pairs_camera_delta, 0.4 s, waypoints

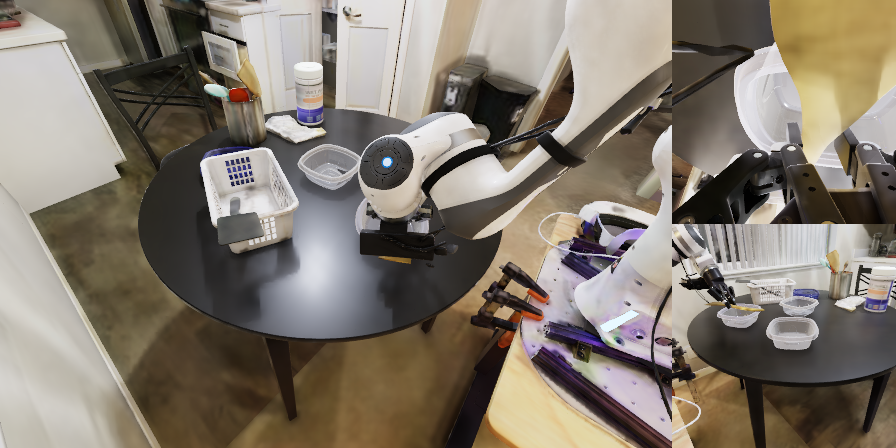R 151 -13 706, 25 19 95, -96 -6 27, 30. Camera 558, 2 -72 -69

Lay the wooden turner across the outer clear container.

position x=-19 y=-2 z=+12 rotation rx=+1.1 ry=-0.5 rz=+1.2 grip=-29
